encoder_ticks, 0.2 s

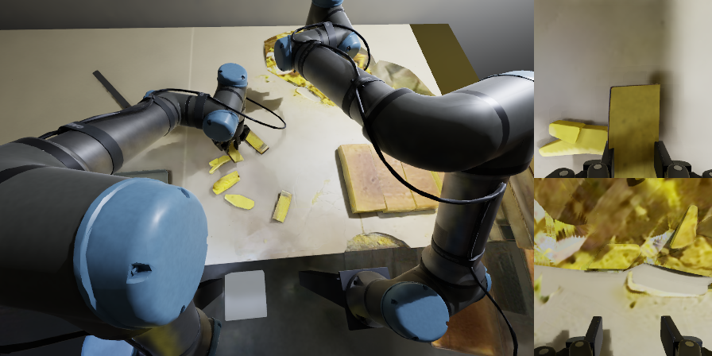R joints -71 -132 -67 -61 87 52, 807 -200 124, 20 -1 -98, -55 -83 -11, 52. L joints -103 -117 -100 -62 95 -43, 529 91 46, -10 12 -99, 49 -86 -16, 35. Camera 130 20 765, 36 -7 -93, -8 -100 4
1241,548,1286,1359,3042,2644,52,879,718,914,1340,3134,1558,35

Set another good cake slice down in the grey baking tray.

1302,602,1201,1369,3042,2752,52,961,788,808,1395,3136,1693,0
